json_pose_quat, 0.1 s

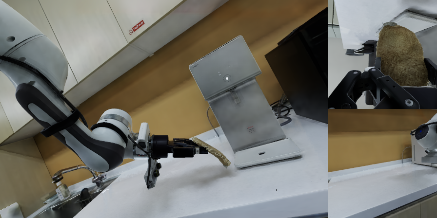R 495 -186 126, 27 -85 -45, 95 30 0, 66. Camera 37 -302 274, 93 36 4, 34 -83 -44
{"arm": {"position": [0.495, -0.186, 0.126], "rotation": [0.425, 0.502, 0.687, -0.310], "gripper": 0.066}}

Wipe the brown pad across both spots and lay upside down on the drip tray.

{"arm": {"position": [0.523, -0.231, 0.120], "rotation": [0.427, 0.496, 0.689, -0.312], "gripper": 0.055}}
